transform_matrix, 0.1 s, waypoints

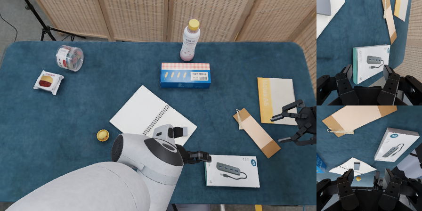R 423 -426 172, -11 71 -69, -99 -15 0, 60. L 336 -179 95, 1 -74 -67, 1 -67 74, 60. Camera 232 -34 842, 37 0 -93, 0 -100 1
right matrix: 0.103 -0.989 -0.108 0.423 -0.683 -0.150 0.715 -0.426 -0.723 0.000 -0.691 0.172; gripper: 0.060
left matrix: 1.000 0.007 0.014 0.336 0.015 -0.674 -0.738 -0.179 0.004 0.738 -0.674 0.095; gripper: 0.060

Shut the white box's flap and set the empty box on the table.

right matrix: 0.100 -0.989 -0.109 0.423 -0.684 -0.148 0.714 -0.426 -0.722 0.003 -0.692 0.172
left matrix: 1.000 0.006 0.011 0.337 0.013 -0.677 -0.736 -0.170 0.003 0.736 -0.677 0.101
